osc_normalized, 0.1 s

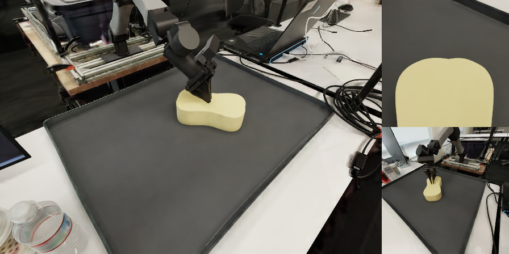R 583 14 81, 62 45 -64, 59 -81 0, 13. Camera 925 -359 465, -52 46 -72, 66 75 0

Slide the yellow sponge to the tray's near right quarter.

[-0.002, -0.001, -0.003, -0.007, 0.002, -0.001, 0.94]
